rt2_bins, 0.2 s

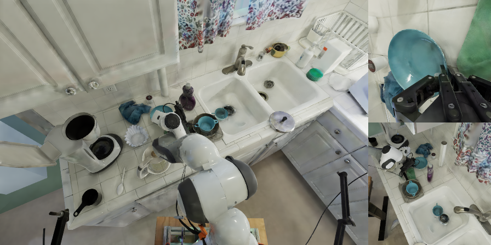R 623 268 238, 47 20 -86, -78 -36 -51, 3. Camera 67 134 1205, 51 2 -86, 2 -100 -1

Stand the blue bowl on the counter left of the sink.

0 128 128 127 128 128 128 255
